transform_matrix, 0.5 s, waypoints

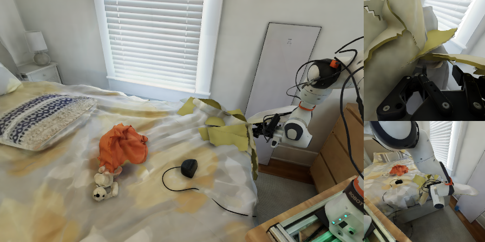R 669 -174 18, 90 40 -17, 43 -85 31, 54. Camera -68 646 712, 75 -35 -56, -40 -91 4
matrix: 0.021 0.435 0.900 0.669 0.352 -0.846 0.400 -0.174 0.936 0.308 -0.170 0.018; gripper: 0.054

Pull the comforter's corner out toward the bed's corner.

matrix: 0.027 0.437 0.899 0.674 0.354 -0.845 0.400 -0.173 0.935 0.307 -0.178 0.017
